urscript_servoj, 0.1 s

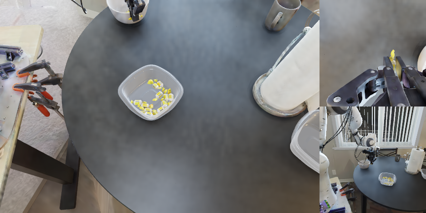R joints 16 17 5 -126 -1 143 -2, 520 202 125, 0 0 -100, -42 91 0, 13. Camera 560 -374 587, 4 46 -89, 100 -7 1
servoj([0.2828, 0.3036, 0.0895, -2.1924, -0.0229, 2.4898, -0.0323])
rq_move(218)

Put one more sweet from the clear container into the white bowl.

servoj([0.3370, 0.3175, 0.1126, -2.1499, -0.0296, 2.4608, 0.0498])
rq_move(255)
